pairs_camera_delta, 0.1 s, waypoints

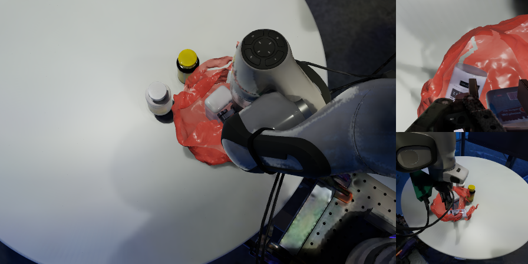R 101 -38 1142, 0 25 97, -83 54 -13, 45. Camera 1184, 0 -25 -97

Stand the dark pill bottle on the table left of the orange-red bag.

position x=+1 y=+1 z=-2 rotation rx=-0.5 ry=+0.3 rz=-0.1 grip=-1
